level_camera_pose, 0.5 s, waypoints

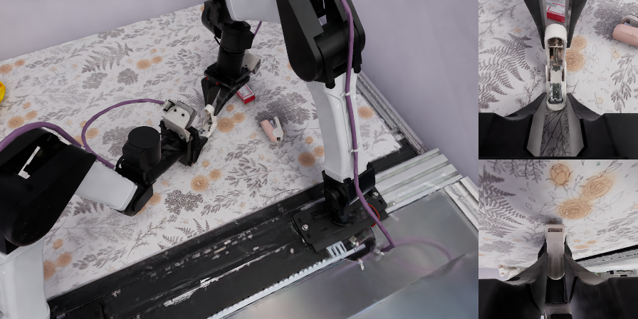R -60 627 480, -20 94 -29, 84 1 -54, 22. L -98 667 425, 55 26 80, 83 0 -56, 27. Camera 690, 0 88 47, 100 0 0
R485657370480594471584501446022 L476667356555526580583500444027

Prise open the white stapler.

R487662374481594471584501446020 L475667356555526579582500443012
